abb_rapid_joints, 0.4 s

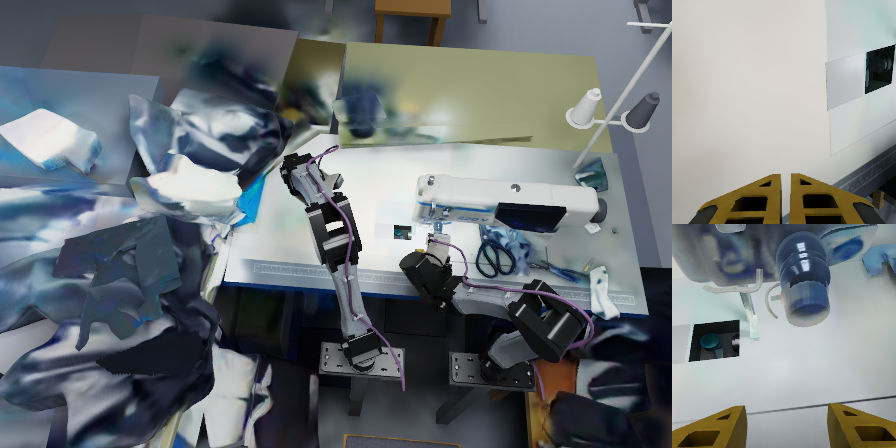R joints 53 80 28 1 45 41, 272 1 90, 84 -7 -54, -10 -100 -1, 34. L joints 26 126 99 -77 31 34, 370 245 78, 4 -55 -83, -9 -83 54, 0. Camera -347 198 1369, 47 4 -88, 8 -100 0
T_ROB_R: MoveAbsJ [52.7,79.6,28.3,1.2,45.3,41.0], vmax, fine, tool0;
T_ROB_R: g_MoveTo 33.7;
T_ROB_L: MoveAbsJ [25.7,125.7,99.2,-76.8,30.8,34.0], vmax, fine, tool0;
T_ROB_L: g_MoveTo 0.0;

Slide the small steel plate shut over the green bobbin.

T_ROB_R: MoveAbsJ [7.0,39.3,13.1,-10.3,-2.7,-6.0], vmax, fine, tool0;
T_ROB_R: g_MoveTo 28.9;
T_ROB_L: MoveAbsJ [23.1,123.8,94.7,-72.3,31.4,30.7], vmax, fine, tool0;
